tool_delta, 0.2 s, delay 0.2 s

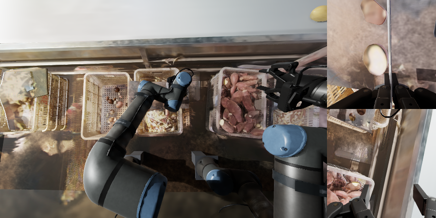R 371 462 172, -26 82 52, -23 -57 79, 62. L 8 848 170, -25 96 -13, 97 25 -1, 4. Camera 1171, -3 99 12, 100 3 0

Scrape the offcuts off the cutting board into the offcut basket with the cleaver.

R500500500500500500499 L499477505500502502496
